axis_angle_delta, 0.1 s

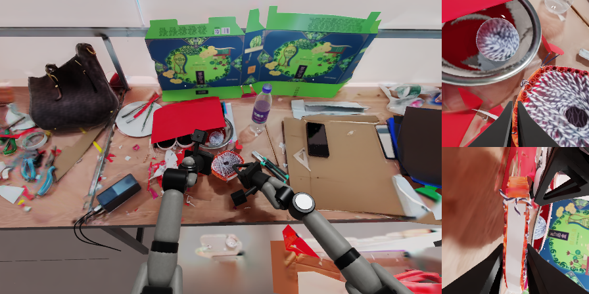R 621 10 60, 64 64 -43, 30 30 90, 21. L 677 102 55, 62 -48 -62, -44 -87 22, 5. Base. Camera 247 98 790, 54 -4 -84, -4 -100 3

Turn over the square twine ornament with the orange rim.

right position: -0.7 -0.3 1.9; rotation: 0.69 -0.72 0.08 4.5; gripper: 0.7
left position: -1.2 3.0 3.3; rotation: -0.25 -0.86 0.44 0.6; gripper: 0.5
base: 0.0 0.0 0.0
